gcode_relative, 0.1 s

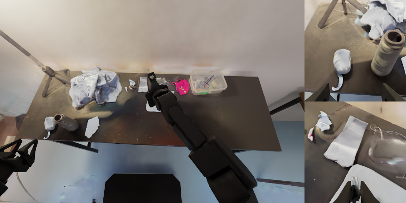R 563 -84 62, 65 32 -69, 45 -89 1, 10. L 308 357 149, 87 1 -50, 1 -100 0, 55. Camera 229 -97 659, 43 2 -90, 1 -100 -2

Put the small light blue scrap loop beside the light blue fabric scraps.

T1 G91 G1 X7.9 Y12.0 Z-1.4 A-0.4 B0.3 C-0.1 S8.2
T2 G91 G1 X0.0 Y0.0 Z0.0 A0.0 B0.0 C0.0 S55.7
